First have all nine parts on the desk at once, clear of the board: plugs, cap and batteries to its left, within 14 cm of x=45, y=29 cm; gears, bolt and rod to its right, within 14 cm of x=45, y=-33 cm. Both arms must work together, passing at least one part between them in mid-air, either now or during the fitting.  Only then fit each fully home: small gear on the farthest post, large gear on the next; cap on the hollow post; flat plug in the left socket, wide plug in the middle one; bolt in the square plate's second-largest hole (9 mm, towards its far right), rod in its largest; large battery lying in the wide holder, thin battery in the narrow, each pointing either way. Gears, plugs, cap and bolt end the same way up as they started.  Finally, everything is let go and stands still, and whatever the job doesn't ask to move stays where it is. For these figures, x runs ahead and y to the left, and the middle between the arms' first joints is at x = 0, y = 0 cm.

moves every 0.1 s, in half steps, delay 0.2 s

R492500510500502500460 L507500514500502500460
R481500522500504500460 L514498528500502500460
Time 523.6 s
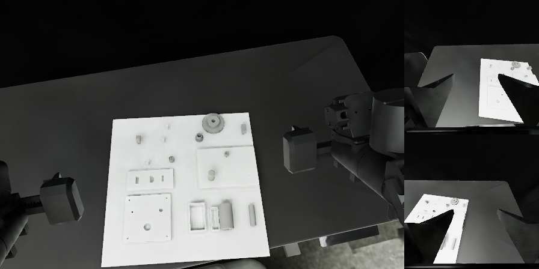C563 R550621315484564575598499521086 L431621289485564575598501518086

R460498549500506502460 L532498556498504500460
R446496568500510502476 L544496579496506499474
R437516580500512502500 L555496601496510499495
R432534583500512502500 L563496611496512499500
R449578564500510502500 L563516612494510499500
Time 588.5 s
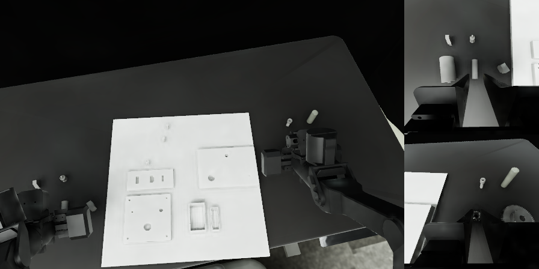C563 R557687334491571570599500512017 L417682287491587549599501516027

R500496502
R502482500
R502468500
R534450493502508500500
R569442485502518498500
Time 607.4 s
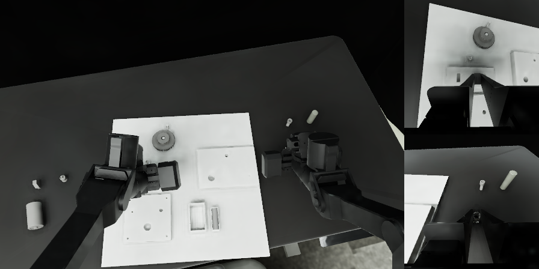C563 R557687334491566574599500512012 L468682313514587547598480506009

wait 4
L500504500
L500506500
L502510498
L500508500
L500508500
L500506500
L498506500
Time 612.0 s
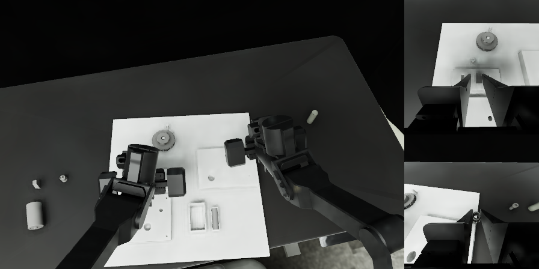C563 R529675339482564575597500523012 L465681313495582557600501507021

R370494524507486504500 L369498481500488502500
R370494524506486501500 L371498481500488502500
R370492524505486503500 L373498482500490500500
R371490527507486504500 L371496483500490500500
R394496523505490503500 L371500483500490502500
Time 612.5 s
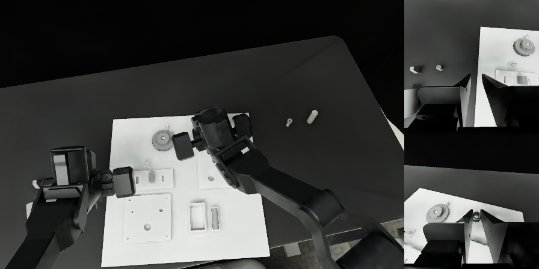C563 R493675346470560575593500537012 L432677308489582556598501518021

R412500517504492501500 L372502484500490502500
R450510511 L389510485502492502500
R474516505502496500500 L401516486502492500500
R493512503 L432516491
R500504502 L454510494500496500500
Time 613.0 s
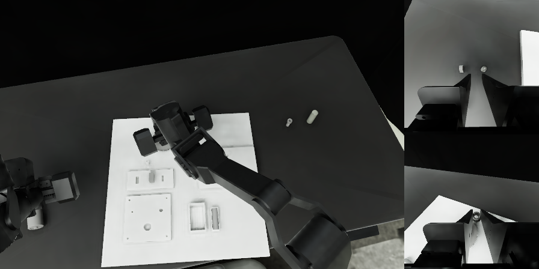C563 R475678350465558574590500543012 L403679304484582555597501526021

L482506498
L492502500
hold
hold
hold
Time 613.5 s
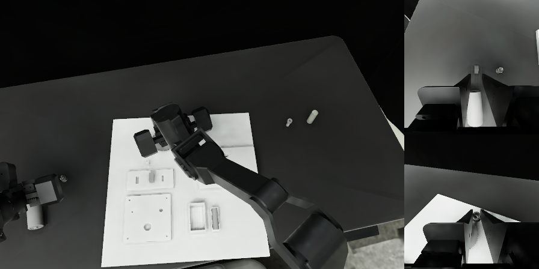C563 R475678350465557574590500543012 L397681304483582555596501528021

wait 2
R500504502 L500504508
R500508502 L498510516
R498508502 L497520524
R500510500 L495526530
R500508500 L495524523500502500500
R500508500 L497520514
R500508500 L499514506
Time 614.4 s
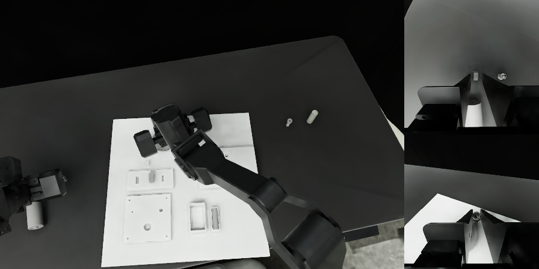C563 R475680350464557574590500543012 L396685309484582555596501527021

R500506500 L499512504
R498506502496500499500 L499504504500500500478
R498508502495500497500 L498502500500500500478
R498508502491500496500 L500502500500500500492
R499510504487500495500 L500502500500500500493
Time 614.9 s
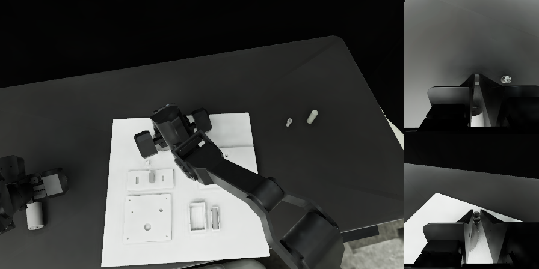C563 R475681350465559573590500543011 L396688310484582555596501527007

R499510506487500495500 L502502498500500500493
R499514504487500495500 L500500498500500500493
R500516502493500496500
R498512502
R500508500
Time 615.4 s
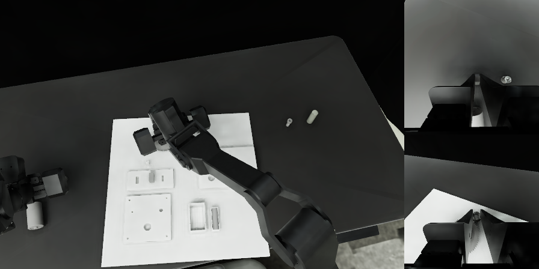C563 R475684351468567567590500543011 L396688310484582555596501527007

R500504500
hold
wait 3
R500500500500502500514 L504486501
R500498500500500500512 L506470499
R500498500500500500508 L543454501499504496493
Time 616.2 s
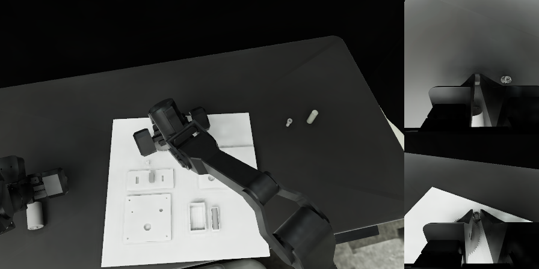C563 R474685351468567567590500543013 L396687310484582555596501526007

L575444502495508493493
R500486498 L614458505494512488493
R502476498 L630476505495512487493
R535462500500504500500 L642492505493514484493
R566458500500508500500 L642498505493514484493
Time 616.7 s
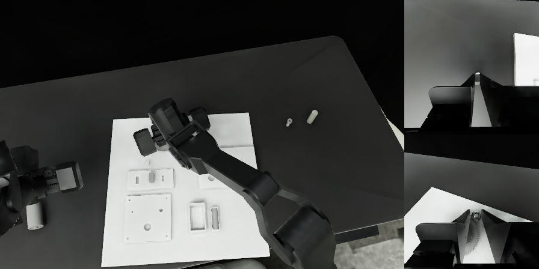C563 R475683351468567567590500543022 L417677311494584553598495519007

R602472500500512500506 L640502505493514484493
R619486498500514500506 L640506505493514484493
R628496498500516500500 L620514504495512487493
R630500498500516500500 L599522506496508489493
R628502498500514498500 L554526504497504493493
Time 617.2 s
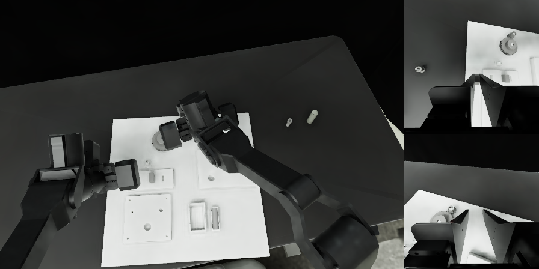C563 R499677351475567570594501533028 L451678312511587548598483508007

R630502498500514498500 L524528501
R630502498500516500500 L506516501
R630500498502516500500 L502506500
R627500500502514500500
R629504500500514498500
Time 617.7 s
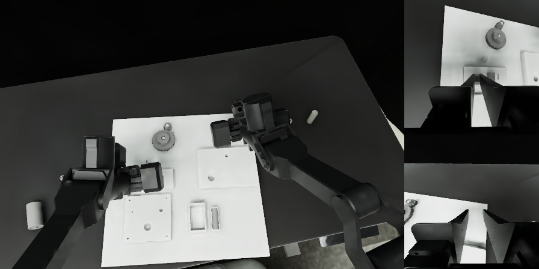C563 R528677350484567572598500521028 L459683312515587547598480506007

R613510499500514500500
R601516498500512500500
R568514499500508500500
R545510500
R518504500
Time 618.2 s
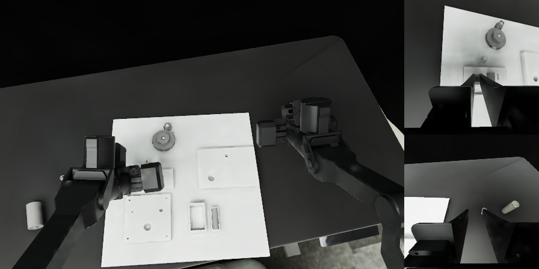C563 R557679350493567574600501509028 L459683312515587547598480506007

R504500499
hold
hold
hold
hold
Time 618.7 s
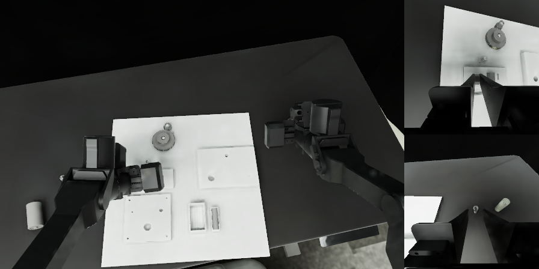C563 R559680349493567574600501509028 L459683312515587547598480506007

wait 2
R501506506 L502502500
R501512515 L502504502
R501520525 L500508502
R502528529 L500508500
R501526523 L500508500
R501518515 L502506500
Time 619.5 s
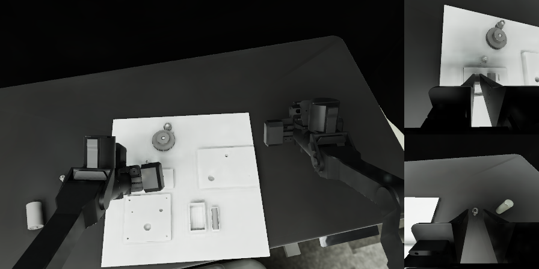C563 R559684353493567574600501509028 L459684312515587547598480506007

R500512508 L498506500
R497510505 L496504499
R499504504500500500479 L494504499
R500502502500500500479 L490504498
R502500500500500500491 L496504501497500503493
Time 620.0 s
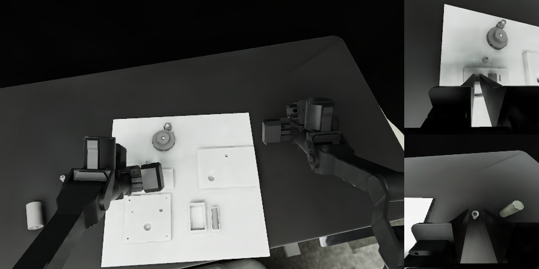C563 R559687355493567574600501509015 L458685313515587547598480506007

L499504506498500508494
L503504505505498515494
L502504502510498519494
L502504498514496521494
L502502498516496522494
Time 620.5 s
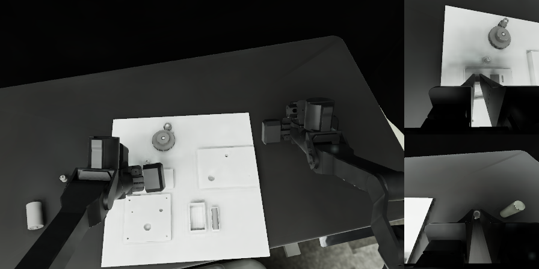C563 R559687355493567574600501509009 L458686313507587549599489506007

L500506498513498517494
L504506499510500512494
L500504498503500505494
hold
hold
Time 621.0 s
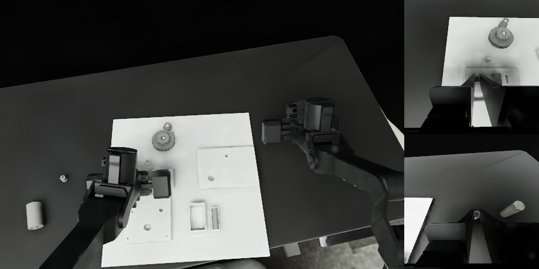C563 R559687355493567574600500509009 L459686313496582557600500507007

hold
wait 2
R497488497 L500500500502500500514
R495472497 L500500500500500500513
R470454479498492498500 L500500498500500500512
R447446462497486497500
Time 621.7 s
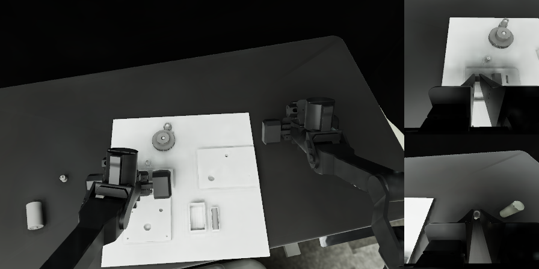C563 R559685355493567574600501509009 L459686313496582557600500506022

R419460441495478497500 L500486500
R407476430495474497500 L500472500
R398490424493470496500 L472458496500494500500
R396498423493470496500 L446446494500490500500
R398502426493470496500 L406462491500486500510
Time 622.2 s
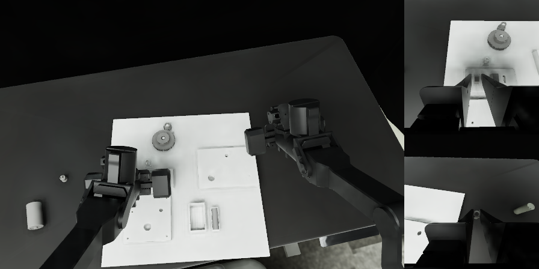C563 R539676341481570569596499528009 L457682313495582557600500507019

R398502426493472494500 L382482488500482500510
R396500423493470496500 L368500487500480500506
R398498424493470496500 L370504487500480500500
R398500424493470496500 L386514489502482502500
R398500426495472497500 L400522490502484502500
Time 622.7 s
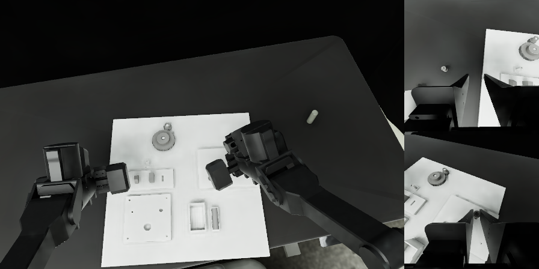C563 R513676322467575557585498553009 L429677310486582556597501523030

R398500426495472497500 L434524493500490500500
R398500426493472494500 L456516496500494498500
R398504426493470494500 L484510500
R400506426493472496500 L496502501
R416516436493476496500
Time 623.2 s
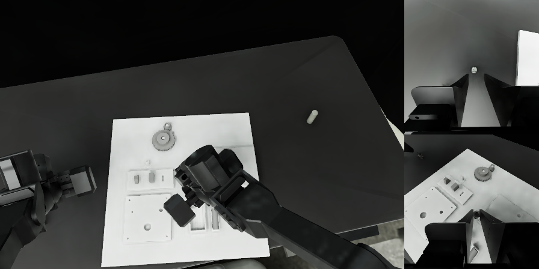C563 R487676304457580542568498573009 L413682308481582554595501532030

R431520450497480497500
R461524473498490500500
R480524487
R494516499
R498506500
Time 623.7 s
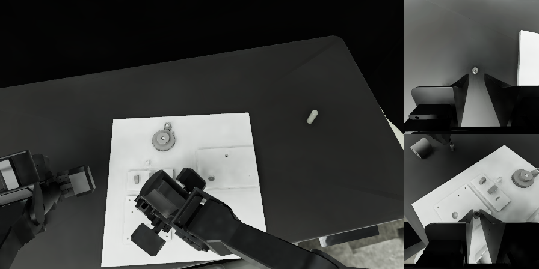C563 R473681293453581533557500582009 L413682309481582554595501531030

hold
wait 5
R502504500 L497506505
R502508500 L495512511
R502508500 L493522521
R500508500 L492528525
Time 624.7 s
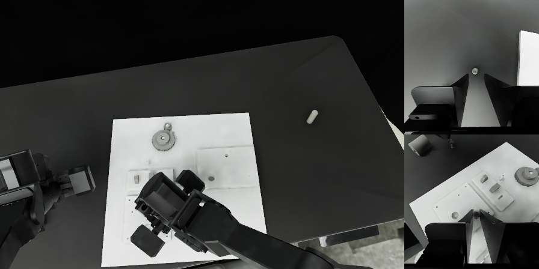C563 R473682293453582533558500582009 L413683310481582555595501531030

R500508500 L493528521
R500506500 L497522512
R500506500 L497516505
R498504502 L497510505
R498504502500498500500 L500506502500500500476
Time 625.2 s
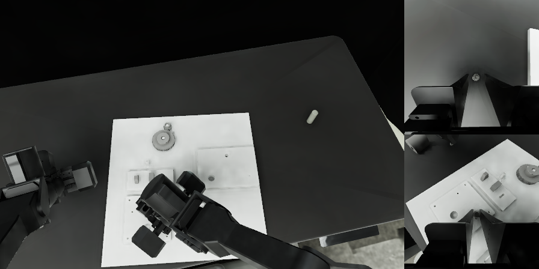C563 R473684293453582533558500582009 L411688313481582555595501531030

R497502503502498502500 L500504500500500502476
R498502500506498510500 L500502500500500500490
R502502498509500514500
R502502498513500517500 L502504498
R504504499514500520500
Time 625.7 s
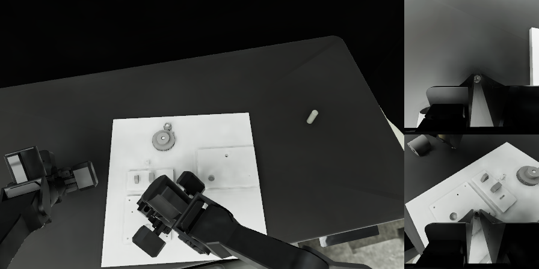C563 R473685293448577536557500582009 L411689314481582555595501531010

R504504499513500517500
R502500498509500514500
R502502498505500507500
R500504500
hold
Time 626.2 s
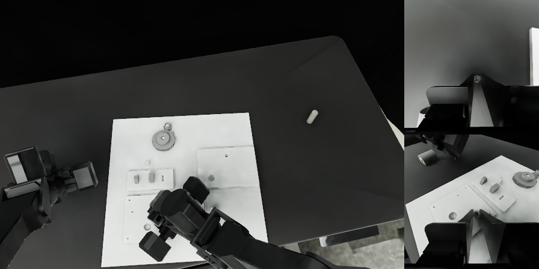C563 R473685293439566542557501582009 L411689314481581555595501531010

hold
hold
hold
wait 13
R500498500500500500515
R500496500500500500515
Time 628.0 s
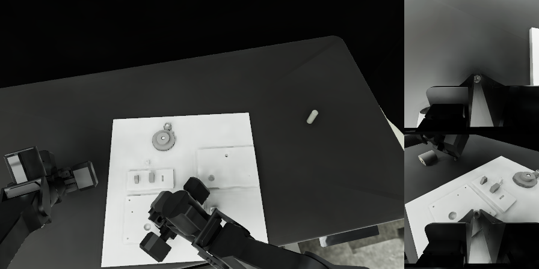C563 R473686293438566542557501582009 L411689314481581555595501531010

R500500500500500500510 L502486500
R500496500 L506472501
R500484500 L531454507502508500490
R502472500 L559442513506516501490
R522454513500506500500 L592450519510524502490
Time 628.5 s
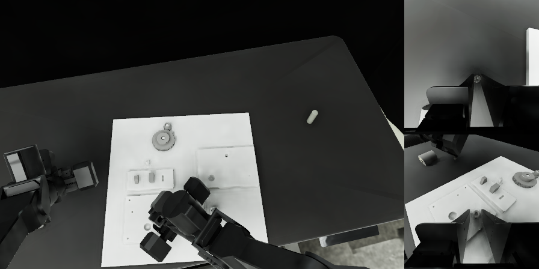C563 R473685293439567542557501582022 L414685314482582555595501530010

R543442526500512500500 L612464523510526502490
R576460546498522498509 L622482523510528500490
R596480558498528500509 L624488524510530500490
R608496565498530500505 L624494524510530500490
R609500563498530500500 L624496524510528500490
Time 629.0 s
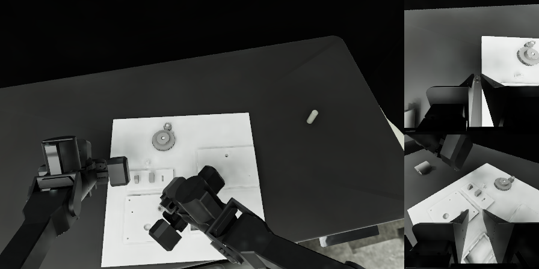C563 R486675301445567550567500574032 L441678319495578563600500507010

R607500563498530500500 L604500519510524500490
R607498563498530500500 L582506516508520502490
R607500563498530498500 L543510512506510501490
R609500563500530498500 L521516509504504501490
R607500563498528500500 L505510505
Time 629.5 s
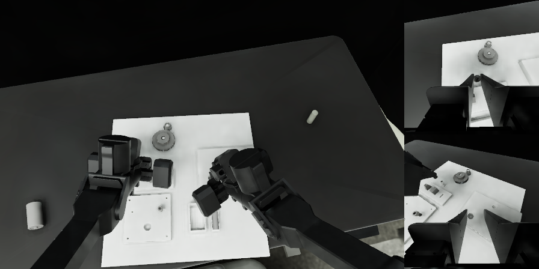C563 R513675317461568561585501553032 L464680323508573567599501488010

R609498563498530500500
R608498565500530500500 L500494502
R605500562498530500500 L500496502
R607496563498530500500
R607498563498530500500
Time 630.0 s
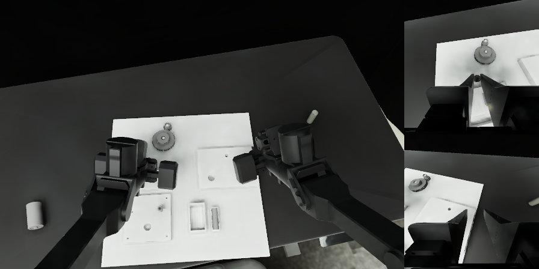C563 R540675332478569569596501530032 L464682323508573568599501488010

R607498561500528500500 L500496502
R609498561500530500500
R596498556498526500500
R585498550498524500500
R560498534500516500500
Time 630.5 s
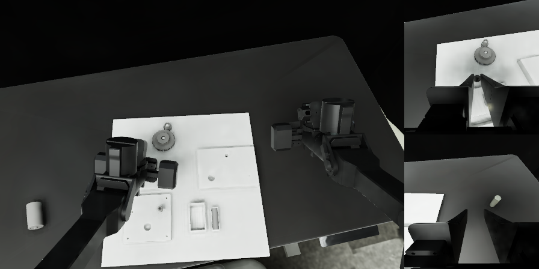C563 R566675348496570571600501505032 L464681323508573568599501488010

R542498522500512500500
R516500510
R507498506
hold
hold
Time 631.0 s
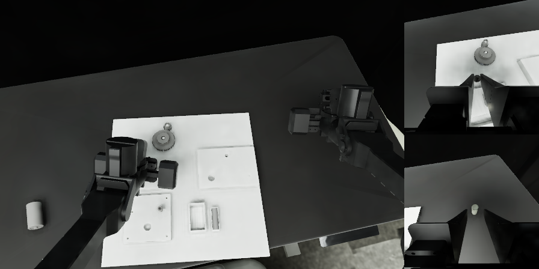C563 R575675353502571571600500496032 L464681323508573568599501488010

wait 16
R501508506 L500502500
R501514513 L498506500
R501524521 L500506500
R503530525 L500508500
R503530521 L502510498
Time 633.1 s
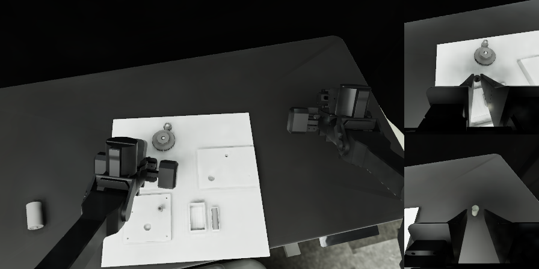C563 R575678355502571571600501496032 L464682323508573568599501488010

R501524513 L500508500
R499516506 L500506500498500500490
R497510503 L500508500496500501490
R500506502500500500476 L500506502492500500490
R500502500500500500476 L502506502487500501490
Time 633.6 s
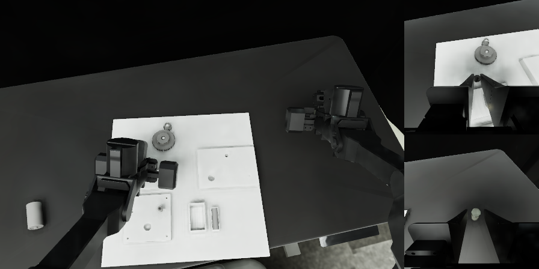C563 R575683358502571571600501496032 L464683324508573568599501488010

R498500500500498500490 L502506502485500501490
L499506504485500501490
L500506502487500501490
L502506500491500502490
R500500500500500500504 L502506500
